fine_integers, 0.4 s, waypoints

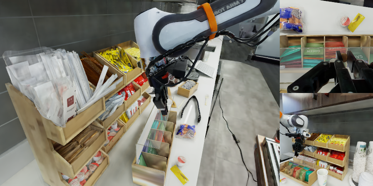R 526 140 215, -29 -6 -96, -19 98 0, 16. Camera 376 625 559, 42 -77 -48, -87 -50 5
52634,14024,21499,2676,-28334,448,1555

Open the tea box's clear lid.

53074,14229,21354,2619,-28486,467,45
